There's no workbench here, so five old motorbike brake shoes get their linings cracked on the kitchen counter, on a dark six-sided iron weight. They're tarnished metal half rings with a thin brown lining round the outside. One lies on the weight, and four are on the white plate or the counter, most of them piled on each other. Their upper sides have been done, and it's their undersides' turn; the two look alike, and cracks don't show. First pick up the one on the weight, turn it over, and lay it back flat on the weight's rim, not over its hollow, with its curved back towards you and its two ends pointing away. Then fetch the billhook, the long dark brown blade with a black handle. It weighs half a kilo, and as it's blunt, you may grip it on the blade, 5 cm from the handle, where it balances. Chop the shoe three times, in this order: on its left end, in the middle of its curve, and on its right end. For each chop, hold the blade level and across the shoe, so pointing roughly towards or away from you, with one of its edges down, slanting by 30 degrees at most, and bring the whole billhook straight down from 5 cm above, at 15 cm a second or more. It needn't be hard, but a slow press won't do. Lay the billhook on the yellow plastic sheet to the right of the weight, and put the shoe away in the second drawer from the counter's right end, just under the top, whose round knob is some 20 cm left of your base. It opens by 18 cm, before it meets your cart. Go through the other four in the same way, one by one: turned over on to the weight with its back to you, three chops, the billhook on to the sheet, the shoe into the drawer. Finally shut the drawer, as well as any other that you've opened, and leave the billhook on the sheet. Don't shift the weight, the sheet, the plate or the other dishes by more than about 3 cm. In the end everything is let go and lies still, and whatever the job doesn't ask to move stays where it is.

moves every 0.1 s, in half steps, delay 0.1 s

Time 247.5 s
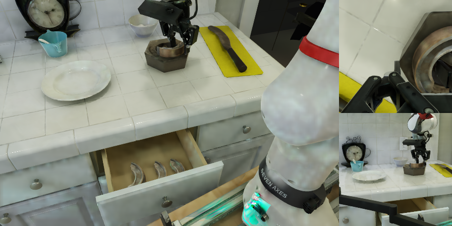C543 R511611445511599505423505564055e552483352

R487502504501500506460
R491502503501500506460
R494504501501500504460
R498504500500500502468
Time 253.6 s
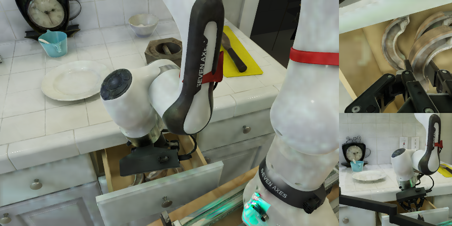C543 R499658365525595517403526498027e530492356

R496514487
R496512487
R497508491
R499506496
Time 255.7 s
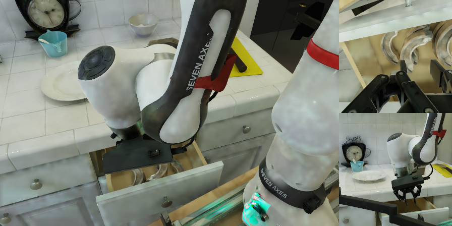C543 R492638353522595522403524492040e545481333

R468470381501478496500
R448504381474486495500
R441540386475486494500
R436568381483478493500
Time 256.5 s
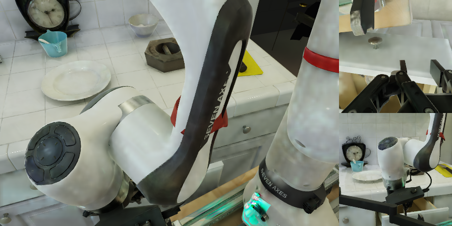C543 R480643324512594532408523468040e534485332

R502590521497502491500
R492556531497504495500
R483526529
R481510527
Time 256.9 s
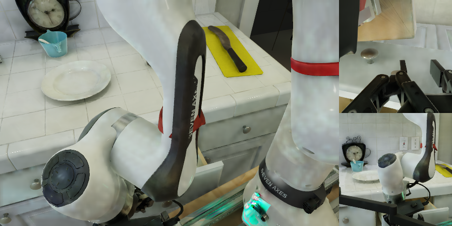C543 R482655327516594531409526468040e520493340

R483502527
R486502532
R484502546
R481502560
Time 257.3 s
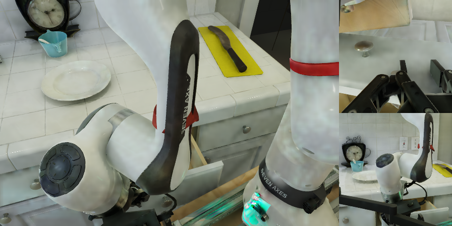C543 R479656330515594532408525470040e519494342

R473502587510494500500
R465504608524490504500
R460504621533488508500
R460504625541490509500
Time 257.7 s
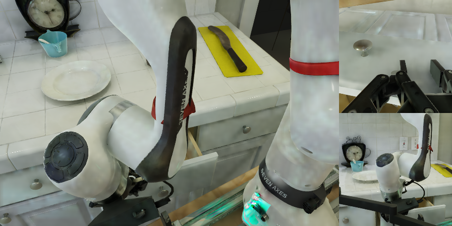C543 R477656338513593534408524468040e519494344

R460504623547490510500
R461504619551488513500
R464504609549490513500
R468504602545490512500
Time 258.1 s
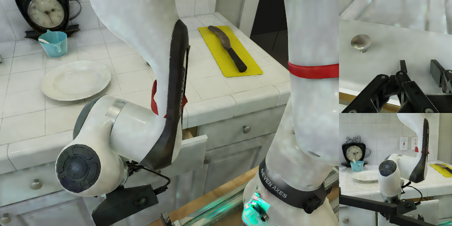C543 R471657354504585552409524467040e516496344

R474504581533494508500
R481504564526496505500
R485502550518498501500
R486500542514498500500
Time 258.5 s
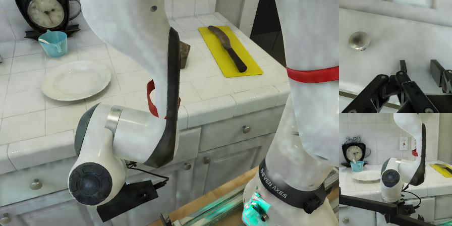C543 R467657366496575567409524467040e512500344

R487500540512498500500
R486500542512498500500
R489500537512500500500
R491500529510500500500
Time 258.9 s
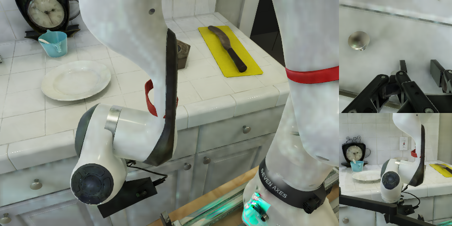C543 R466657370495572569409524467040e511501344

R491498527508500499500
R493496527508500499500
R493496527509500497500
R493496527509500497500
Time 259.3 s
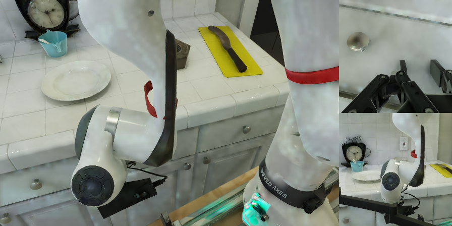C543 R466658370494572569409524468040e510501344

R493496527509500497500
R493496527509500497500
R502486490497502493500
R512476453487506492500
R526444432478508486540
R538414421473508483540
R553368453477506482540
R567334488483506483536
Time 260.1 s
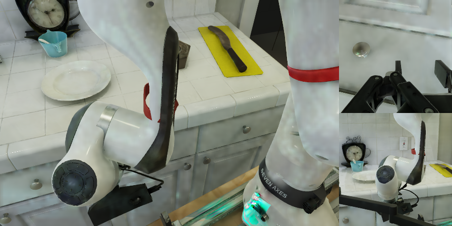C543 R467653360502579562408526470057e516497341

R582316508482506487527
R591312514479504490518
R603340502469502503509
R611372491461498515500
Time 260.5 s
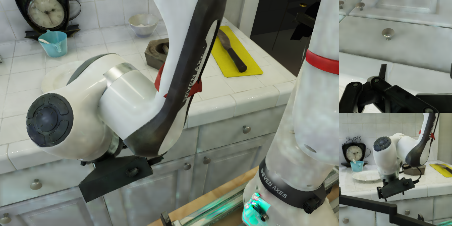C543 R473631358511585551408528472088e539483333

R592418494471496517500
R571454500483494513500
R547480498493494507500
R530496493496496501500
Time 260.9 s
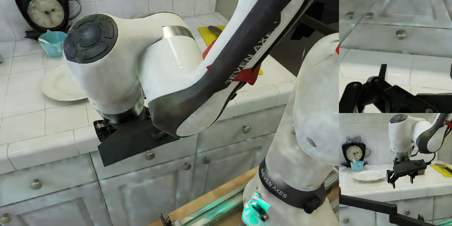C543 R483618358505592539407518469088e566479321

R519502493
R515502495
R513500496
R508498499
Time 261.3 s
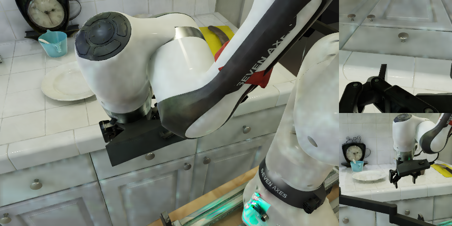C543 R485618357504592538407517468088e570479319

R504496501
hold
hold
hold
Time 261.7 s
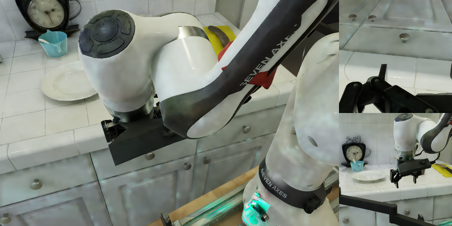C543 R486618357504592538407517468088e571479319

hold
hold
hold
hold
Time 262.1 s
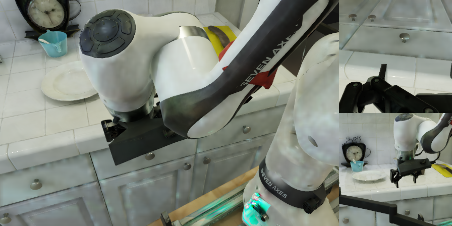C543 R486617357504592538407517467088e571479319

hold
hold
hold
hold
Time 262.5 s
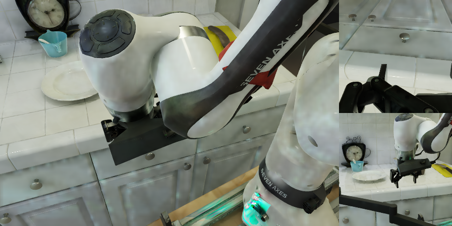C543 R486617357504592538407517467088e571479319

hold
hold
hold
hold
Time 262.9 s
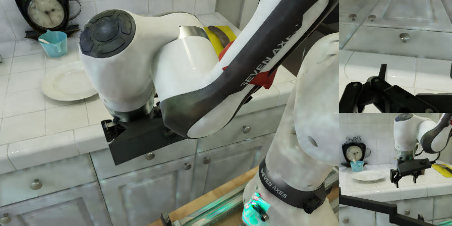C543 R486617357504592538407517467088e571479319

done
